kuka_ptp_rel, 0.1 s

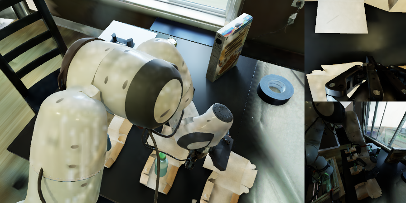R joints -7 37 -20 -131 39 150 -139, 390 -224 19, -11 17 -98, -98 17 13, 0. Camera 0 -175 955, 56 14 -81, 24 -97 0

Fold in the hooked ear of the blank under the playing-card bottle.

PTP_REL {A1 0.93, A2 -0.84, A3 -0.26, A4 -0.65, A5 -0.21, A6 -0.09, A7 0.81}
GRIP(0.1)
